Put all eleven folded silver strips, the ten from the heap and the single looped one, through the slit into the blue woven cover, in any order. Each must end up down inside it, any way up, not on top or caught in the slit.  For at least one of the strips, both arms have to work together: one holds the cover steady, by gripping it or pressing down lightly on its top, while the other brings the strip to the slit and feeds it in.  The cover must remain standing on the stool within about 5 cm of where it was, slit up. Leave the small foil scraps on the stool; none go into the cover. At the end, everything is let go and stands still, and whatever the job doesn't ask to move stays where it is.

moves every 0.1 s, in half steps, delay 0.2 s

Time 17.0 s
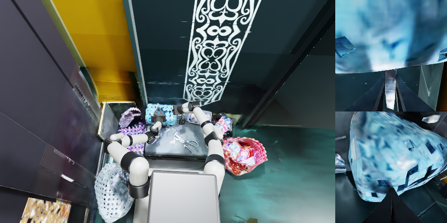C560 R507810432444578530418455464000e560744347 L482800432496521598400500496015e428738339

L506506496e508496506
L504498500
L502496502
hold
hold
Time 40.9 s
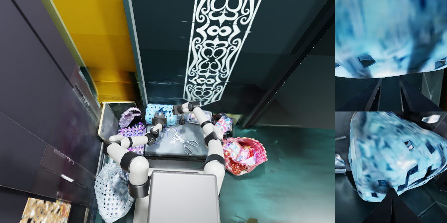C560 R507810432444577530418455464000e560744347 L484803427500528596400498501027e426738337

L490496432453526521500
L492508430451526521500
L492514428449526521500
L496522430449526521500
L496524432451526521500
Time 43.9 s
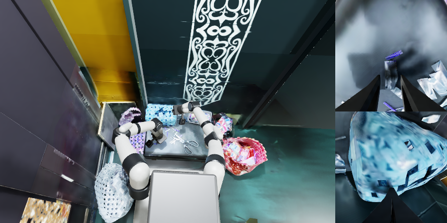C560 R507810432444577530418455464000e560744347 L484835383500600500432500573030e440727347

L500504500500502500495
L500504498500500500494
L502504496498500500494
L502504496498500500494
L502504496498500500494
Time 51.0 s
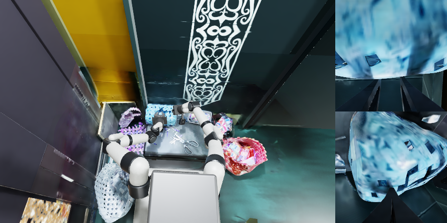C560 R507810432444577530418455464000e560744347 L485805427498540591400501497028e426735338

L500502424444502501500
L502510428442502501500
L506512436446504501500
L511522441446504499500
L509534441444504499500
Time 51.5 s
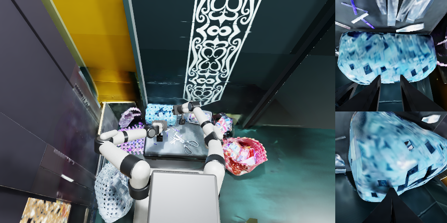C560 R507810432444577530418455464000e560744347 L485809407499580561400499500028e422723335

L505542452444502501500
L513546453444504499500
L516548463452504499500
L514548467458504500500
L515548475474504499500
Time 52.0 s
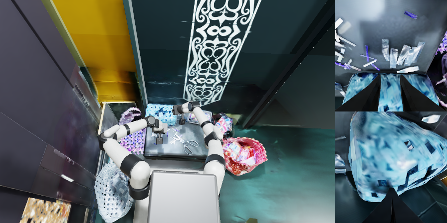C560 R507810432444577530418455464000e560744347 L486818394499599516400499502028e426724339

L515548485488502497500
L509540487494502498500
L508530494
L508512498
L508500500
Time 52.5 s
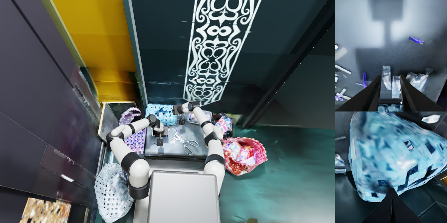C560 R507810432444577530418455464000e560744347 L486829390498600500400498502028e432732343

L506496502
L506496502
L504498500
hold
hold
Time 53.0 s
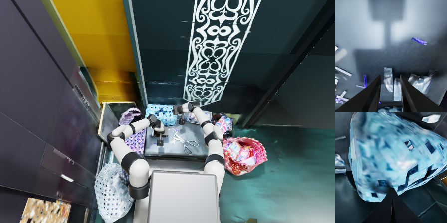C560 R507810432444577530418455464000e560744347 L487831390499600499400499503028e433733344

hold
L504510504502504500500
L508522508
L508524502
L506522496
L502516496
L500514498
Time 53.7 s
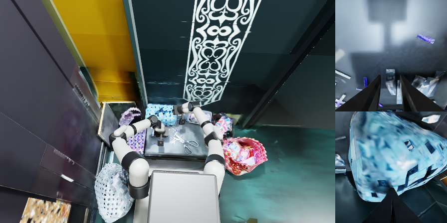C560 R507810432444577530418455464000e560744347 L488834391499600501400499505028e435735345

L500508500500502498495
L500506498500500498495
L500506498500500500494
L500506496498500500494
L500506496498500500494
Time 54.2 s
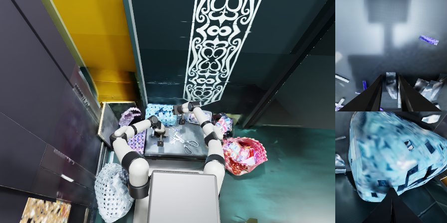C560 R507810432444577530418455464000e560744347 L488836391500600501400500506023e435736345

L500506496498498500494
L502506494500498500494
L504506494500500500494
L502506496500498500495
L502506496500498500495
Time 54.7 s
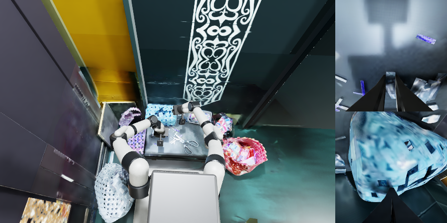C560 R507810432444577530418455464000e560744347 L487836392499600500400499506014e435736345

L504506496500498500495
L504490498500498500507
L504474498
L502448496
L492430502
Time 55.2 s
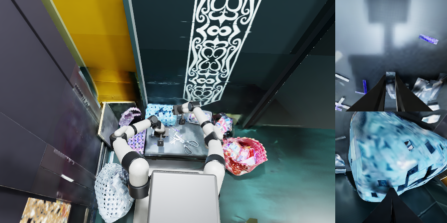C560 R507810432444577530418455464000e560744347 L489835391501600500400501506013e435736345

L488442503
L490462501
L494486494
L496498492
L496504492
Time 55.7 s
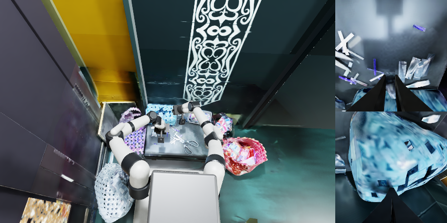C560 R507810432444577530418455464000e560744347 L490822393501600502400501505014e432728344

L496504492
L496504492
L498502496
hold
hold
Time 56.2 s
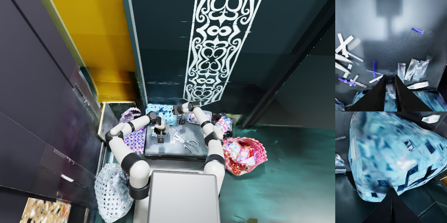C560 R507810432444577530418455464000e560744347 L489822392500600501400500505014e432728343

L498492506506500500500
L499484512514500499500
L496466532528498500500
L493452548538496500500
L491446557544496497500
L489448557548498497500
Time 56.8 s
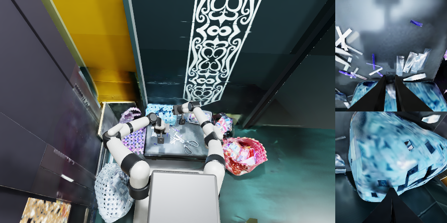C560 R507810432444577530418455464000e560744347 L489818395500599513400499505014e429725341

L489456555548498499500
L491460555546498499500
L493464554546498497500
L495466554548498497500
L495474554546498497500
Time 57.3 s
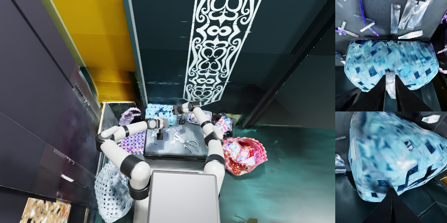C560 R507810432444577530418455464000e560744347 L486806409499585552400498502014e423721336

L497484550544498497500
L497490550546498497500
L493494552546498499500
L497502546542498500500
L501504544538498498500
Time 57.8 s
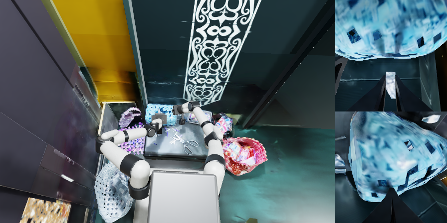C560 R507810432444577530418455464000e560744347 L484799423498556583400499498014e422726336

L502514532528500498500
L501522520520500499500
L504524508512500499500
L506528498
L506514498
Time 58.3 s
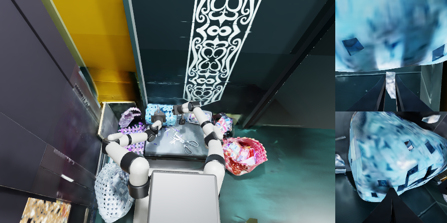C560 R507810432444577530418455464000e560744347 L482803431497533595400500497013e426736338

hold
L502494504
L502494506
L502496504
hold
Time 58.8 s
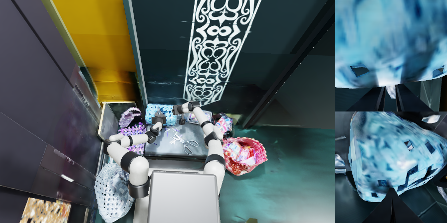C560 R507810432444577530418455464000e560744347 L483805430497532595400500497013e427739338

hold
L500498502500500500514
L500500500500500500513
L500500500500500500509
hold
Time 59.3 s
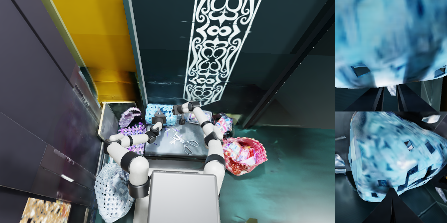C560 R507810432444577530418455464000e560744347 L483805430497531595400500497021e427739338

hold
hold
hold
hold
L499500484490500501500
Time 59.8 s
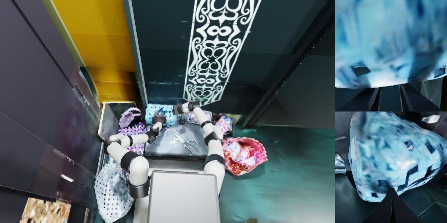C560 R507810432444577530418455464000e560744347 L483805430497531595400500497025e427739338

L500498470482502501500
L501494448466504500500
L492498432452502503500
L494498428446504503500
L498500430444504501500
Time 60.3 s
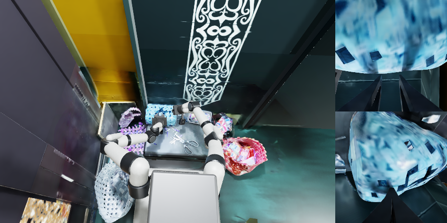C560 R507810432444577530418455464000e560744347 L484805423498548588400500497025e424733337

L498512434444504501500
L501514442444506499500
L505524448444506499500
L503532456444504499500
L506542462444504499500
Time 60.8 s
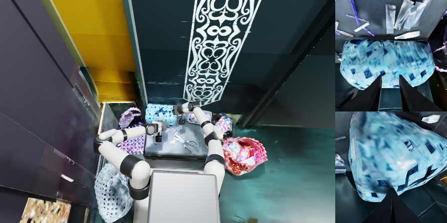C560 R507810432444577530418455464000e560744347 L484810405499585552400498501025e421721335

L512548463444506499500
L510550471452504501500
L513550475458504498500
L513550483474504497500
L511552487488502499500
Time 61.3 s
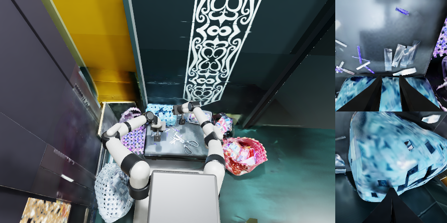C560 R507810432444577530418455464000e560744347 L483820397499600509400498504025e429726342

L509542487
L508530494
L506512498
L506502498
L506498500
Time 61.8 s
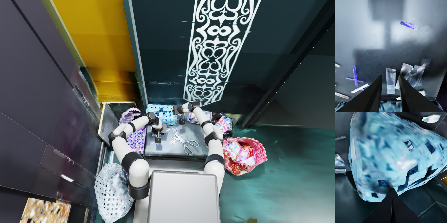C560 R507810432444577530418455464000e560744347 L483831395498600500400498505025e435733345

L506498500
L506498500
hold
hold
hold
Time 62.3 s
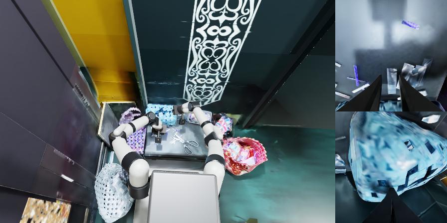C560 R507810432444577530418455464000e560744347 L484831395499600500400499505025e435734345

L500510500
L498520502
L498526500
L502524496
L504518498
L502514498
